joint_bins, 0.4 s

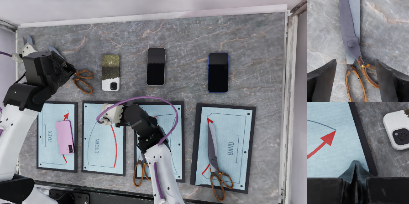R joints 32 127 73 22 -38 -21, 404 64 25, 24 88 -40, 96 -27 -1, 0. L joints -10 137 120 -45 -32 -43, 555 276 65, 49 44 -75, 66 -75 -2, 62. Camera 456 -199 681, -3 19 -98, 1 -98 -19

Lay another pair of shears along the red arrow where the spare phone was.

128 128 128 128 128 128 0 130 131 127 130 127 123 190
